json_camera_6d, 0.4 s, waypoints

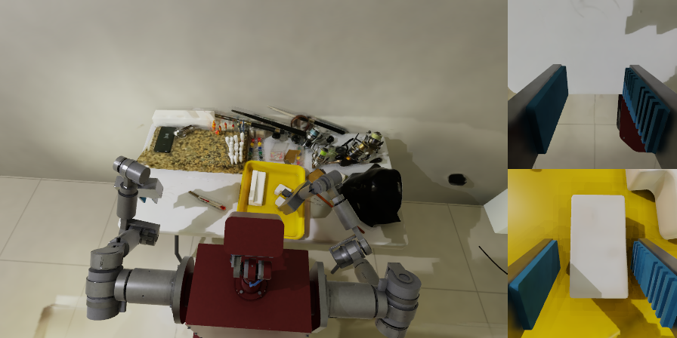R 135 154 1327, -32 31 90, 65 -62 44, 50. L -409 120 1187, -2 45 89, 100 6 -2, 38. Camera 1211, 2 -56 -83
{"right": {"position": [0.135, 0.154, 1.327], "rotation": [-0.695, -0.719, 0.005, 0.646, -0.621, 0.443], "gripper": 0.050}, "left": {"position": [-0.409, 0.120, 1.187], "rotation": [0.063, -0.891, 0.450, 0.998, 0.063, -0.015], "gripper": 0.038}}

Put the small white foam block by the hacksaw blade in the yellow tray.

{"right": {"position": [0.176, 0.112, 1.284], "rotation": [-0.748, -0.663, -0.039, 0.582, -0.683, 0.442], "gripper": 0.059}, "left": {"position": [-0.409, 0.120, 1.187], "rotation": [0.065, -0.891, 0.450, 0.998, 0.065, -0.016], "gripper": 0.039}}
